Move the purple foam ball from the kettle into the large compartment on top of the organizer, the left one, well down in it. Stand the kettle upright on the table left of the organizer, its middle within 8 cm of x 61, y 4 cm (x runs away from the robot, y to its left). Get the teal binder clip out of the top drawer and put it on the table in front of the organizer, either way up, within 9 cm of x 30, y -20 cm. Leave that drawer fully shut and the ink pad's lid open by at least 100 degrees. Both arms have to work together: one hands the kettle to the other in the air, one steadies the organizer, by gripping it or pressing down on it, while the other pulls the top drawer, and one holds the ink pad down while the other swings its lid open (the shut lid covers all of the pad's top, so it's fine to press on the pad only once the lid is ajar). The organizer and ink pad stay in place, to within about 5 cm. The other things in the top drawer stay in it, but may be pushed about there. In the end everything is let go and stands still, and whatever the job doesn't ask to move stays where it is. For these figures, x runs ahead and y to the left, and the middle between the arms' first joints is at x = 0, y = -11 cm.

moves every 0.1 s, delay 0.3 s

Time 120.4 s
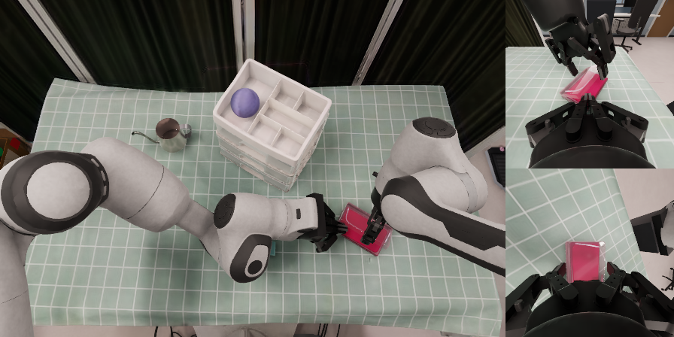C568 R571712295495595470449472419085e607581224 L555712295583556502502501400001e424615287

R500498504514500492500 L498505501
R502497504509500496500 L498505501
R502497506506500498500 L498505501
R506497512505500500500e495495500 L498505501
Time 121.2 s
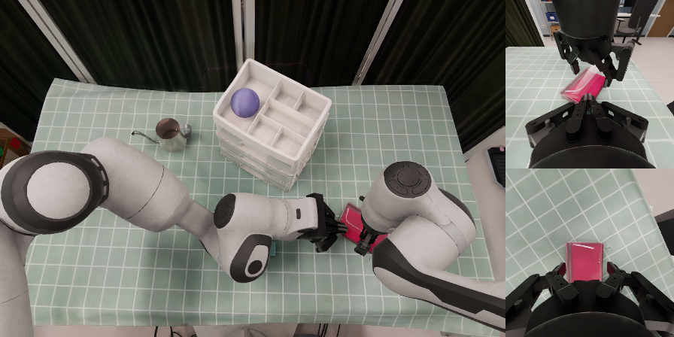C568 R571713294512599495447502415085e598570220 L555712295583556502502501400001e424615287

R512472530504499501500 L498505501
R514472531504498500500 L497505501
R516473532504498500500 L497505500
R517477533503498500500 L497505500
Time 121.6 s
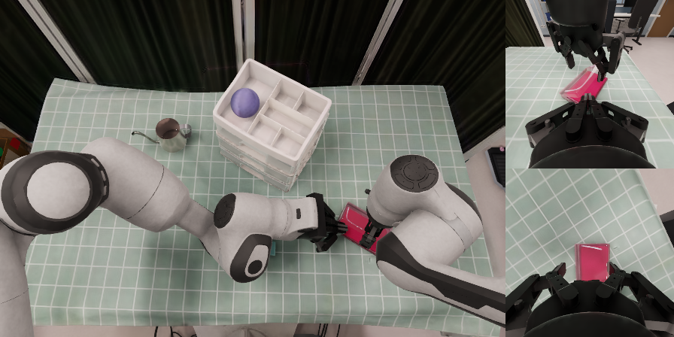C568 R574710298513599497446505416085e597569220 L555711296583556502502501400001e424615287

R518481533 L497505500
R518487533 L497505500
R517491535 L497505500
R515498536 L497505500
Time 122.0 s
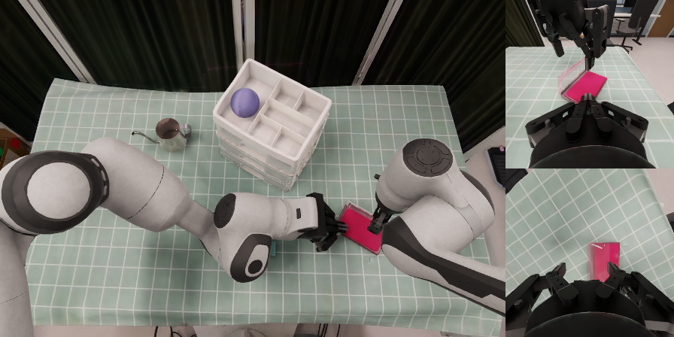C568 R578704306514599501447509416085e595568219 L555712296583556502502501400001e424615287

R513505537500498503500 L497505500
R510508533499498504500 L497505500
R508510529499498504500 L497505500
R504508522499498504500 L497505500
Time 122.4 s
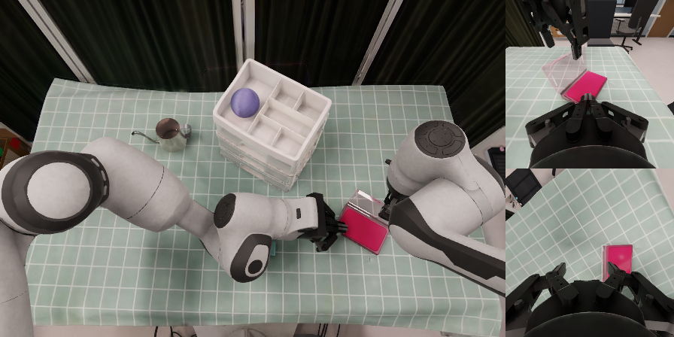C568 R584701312516599502447511416085e595568220 L555712296583556502502501400001e424615287

R501506517500498504500 L497505500
R499504513500498503500 L497505500
R499503511500498503500 L497505500
R499502510500498502500 L497505500
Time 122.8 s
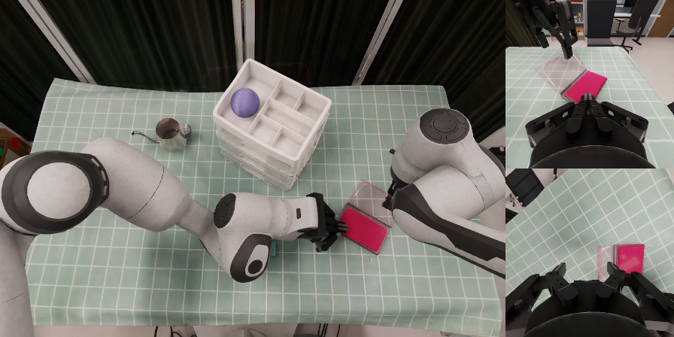C568 R587703318516599502446510416085e598572225 L555712296583556502502501400001e424615287

R499502510 L497505500
R499502509 L497505500
R500502507 L497505500
R500502504 L497505500
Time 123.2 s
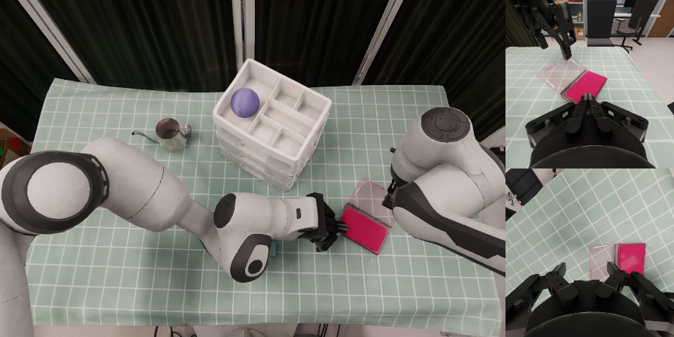C568 R587703319515599502447510416085e600573225 L555712296583556502502501400001e424615287

L497505500
L497505500
L497505500
R501498499 L497505500
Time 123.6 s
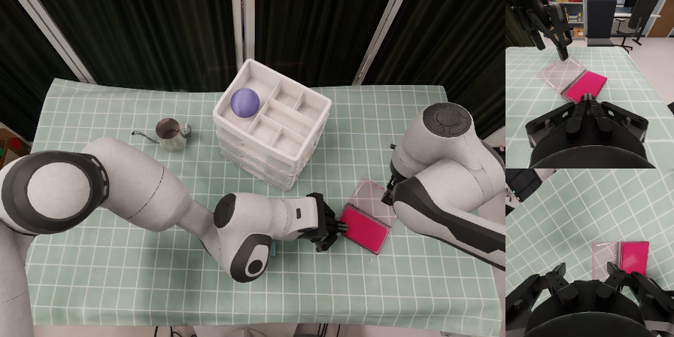C568 R587704321513599502447508415085e602575226 L555712296583556502502501400001e424615287

R501498499 L497505500
R501498499 L497505500
R501498499 L497505500
R501498499 L497505500
R501498499 L497505500
R501498499 L497505500
R497495494 L497498500
R494491488 L496491500
R496473483 L480475499
R500456479 L463458499
R506445478 L452448497
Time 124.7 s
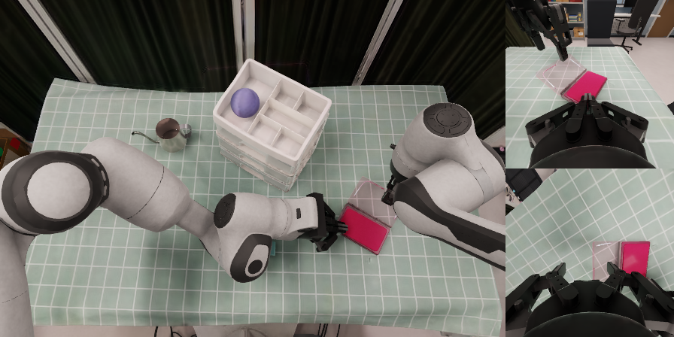C568 R587704322513599502448509415085e602575225 L555712296583556502502501400001e424615287

R510443478 L446445492
R509457481 L453455487500503504499
R505471483 L463466482500503504499
R499487486498500502500 L476478480500504504499
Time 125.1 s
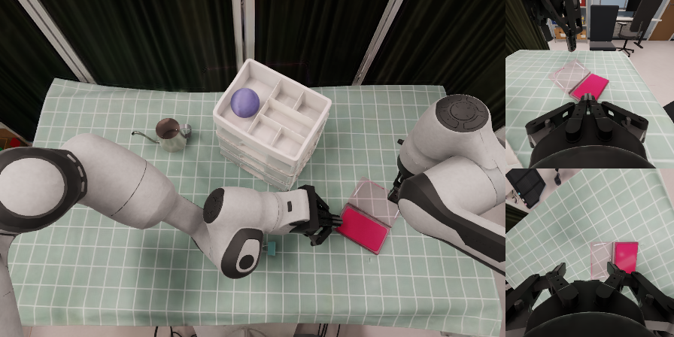C568 R587691319514599504448510415085e598570217 L549704299584555504505500400001e417611286

R496496489498500503500 L486485479499504503499
R494501490498500503500 L492489481498503502499
R494502492498500503500 L494490483498503502499
R494502492498500503500 L494490485498502502499
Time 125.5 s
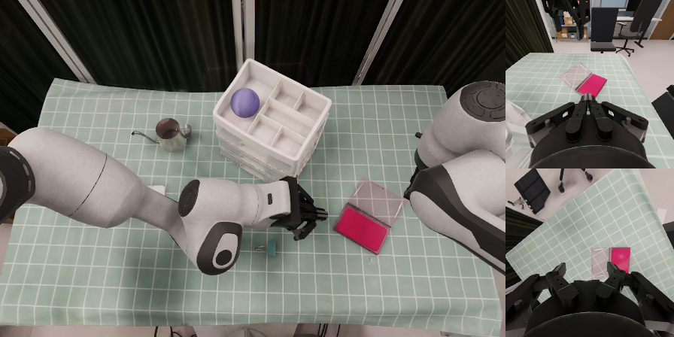C568 R591681317516599504448512415085e594566210 L540696300583556505505501400001e407603282

R494501493498500503500 L494490486498502502499
R495501494 L493491488
R497500496 L493494492
R499500498 L495497497
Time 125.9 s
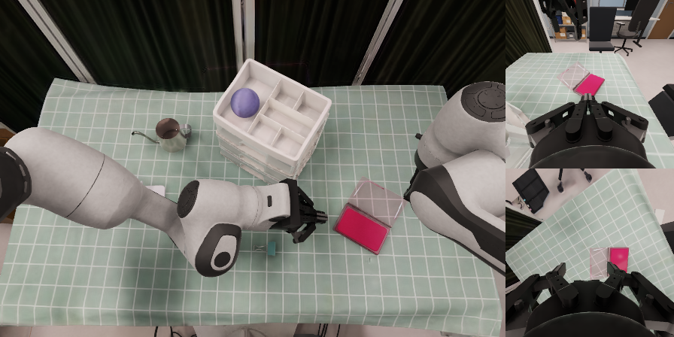C568 R590681316515599503448510415085e594566209 L539696298583556503503501400001e406602282

L498499499
hold
L502500501
L503501501
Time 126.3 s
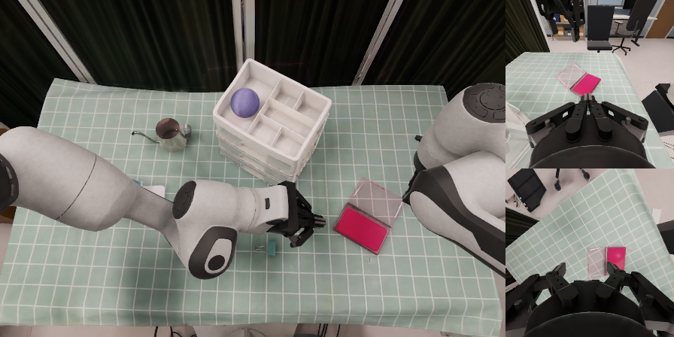C568 R589681315513599502448508415085e594565208 L537694295582558502502500400001e405598280

L503501501
L503501501
L503501501
L503501501
L503501501
L503501501
L503501501500500499540
L502501501500500499540
L502501502501500499540
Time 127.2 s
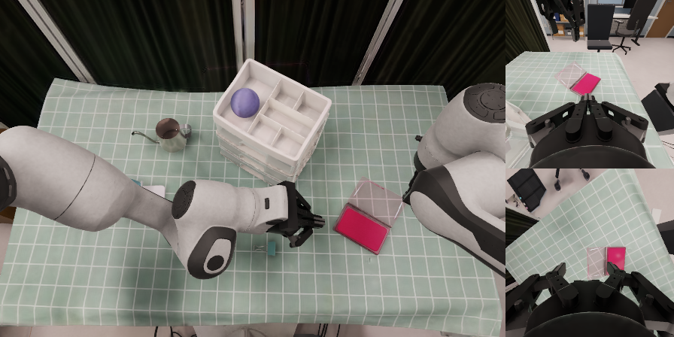C568 R589681315513599502448508415085e594565208 L537693295581558502502499400001e405597280

L501501502501500499540
L501500502501500500540
L500501501501500500540
L499501501501500500540
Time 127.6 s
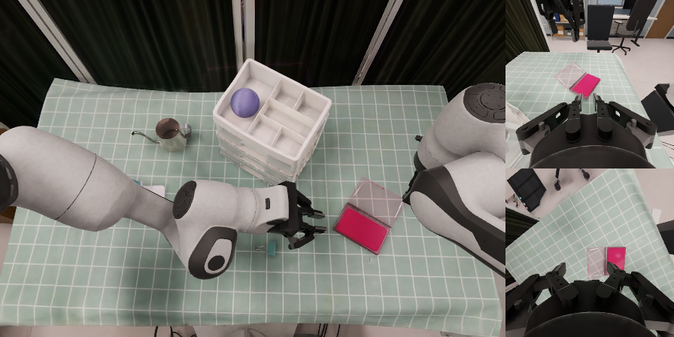C568 R589681315513599502448508415085e594565208 L538694295582558501502499400028e405598280

L499501500501500500534
L499501500501500500525
L499501500501500500515
L499500500501500500506
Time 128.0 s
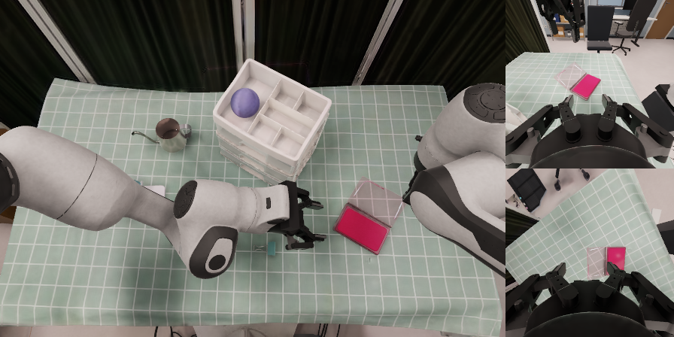C568 R589681315513599502448508415085e594565208 L538693295582557501502499400065e405598280

hold
hold
hold
hold
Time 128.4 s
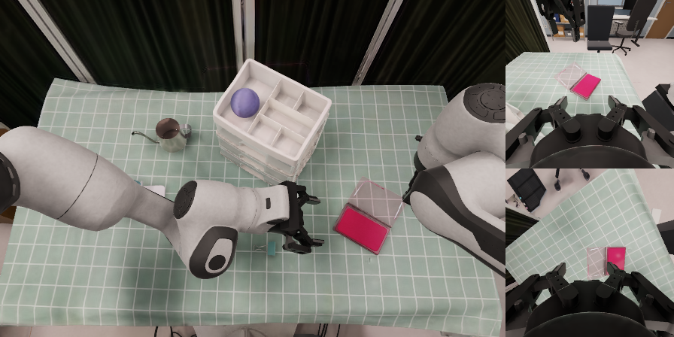C568 R589681315513599502448508415085e594565208 L538694295582557502502499400085e406598280

hold
hold
hold
hold
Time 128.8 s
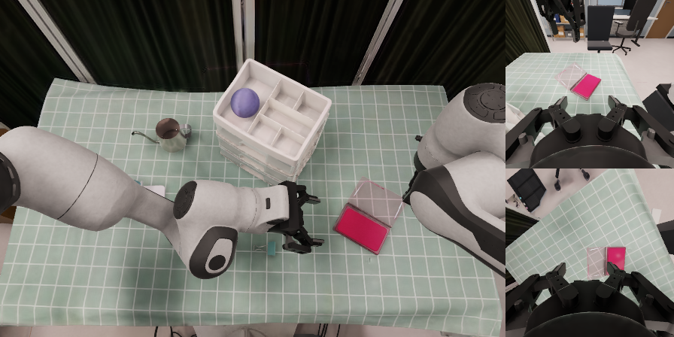C568 R589681315513599502448508415085e594565208 L538694295582557502502500400085e406598280

hold
hold
hold
hold
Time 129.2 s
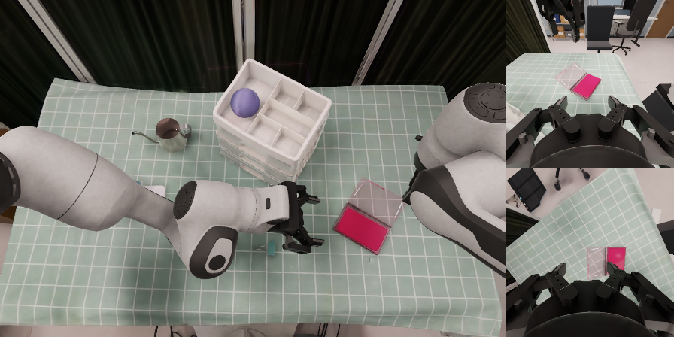C568 R589681315513599502448508415085e594565208 L538694295582557502502500400085e406598280

hold
hold
hold
hold
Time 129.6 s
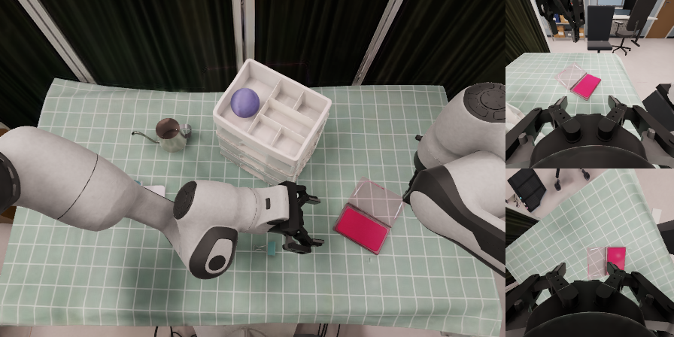C568 R589681315513599502448508415085e594565208 L538694295582557502502500400085e406598280

done
